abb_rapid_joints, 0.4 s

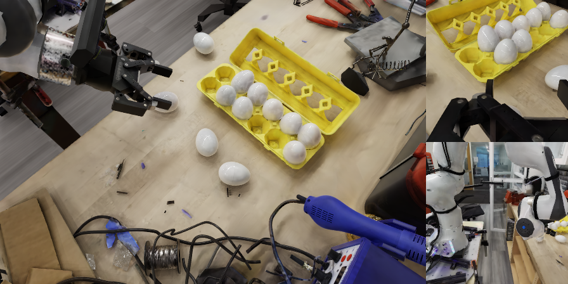R joints -10 20 0 -141 116 127 18, 544 50 90, 64 61 -47, 70 -71 2, 76. Camera 843 -155 554, -30 34 -89, 74 67 1
MoveAbsJ [-10.1,19.7,0.3,-141.2,115.8,127.4,17.6], vmax, fine, tool0;
g_MoveTo 75.7;

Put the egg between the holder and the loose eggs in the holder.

MoveAbsJ [-13.8,20.2,-2.6,-146.1,111.3,121.4,14.1], vmax, fine, tool0;
g_MoveTo 76.3;
